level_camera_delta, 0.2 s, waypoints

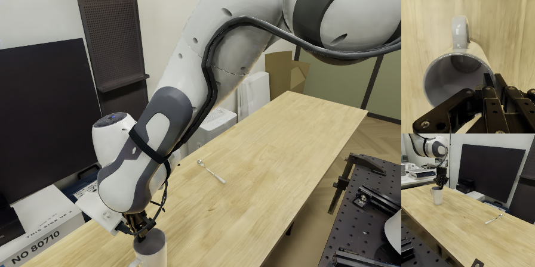R -160 591 452, 6 100 -4, -79 7 61, 6. Camera 707, 0 52 85, 100 0 0

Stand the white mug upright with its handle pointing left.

R499501500500499500494
